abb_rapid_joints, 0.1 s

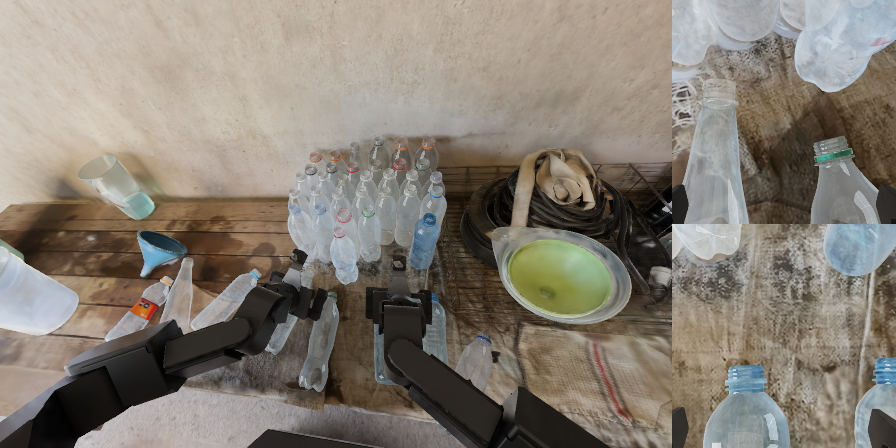R joints -37 39 64 -103 -51 -55 50, 478 -218 104, 61 -1 -79, 0 -100 1, 86. L joints 42 -15 -71 92 42 50 -57, 485 -6 101, 57 -21 -80, -32 -95 3, 92. Camera 220 -184 704, 61 17 -78, 12 -99 -13
T_ROB_R: MoveAbsJ [-37.1,38.6,63.5,-103.5,-51.2,-55.0,49.8], vmax, fine, tool0;
T_ROB_R: g_MoveTo 86.2;
T_ROB_L: MoveAbsJ [42.4,-14.9,-70.9,92.2,42.3,49.7,-57.2], vmax, fine, tool0;
T_ROB_L: g_MoveTo 92.0;

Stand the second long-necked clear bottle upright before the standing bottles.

T_ROB_R: MoveAbsJ [-39.2,39.9,65.3,-106.3,-51.7,-55.2,55.0], vmax, fine, tool0;
T_ROB_R: g_MoveTo 86.1;
T_ROB_L: MoveAbsJ [45.2,-17.4,-70.8,93.5,44.1,49.1,-61.4], vmax, fine, tool0;
T_ROB_L: g_MoveTo 87.2;
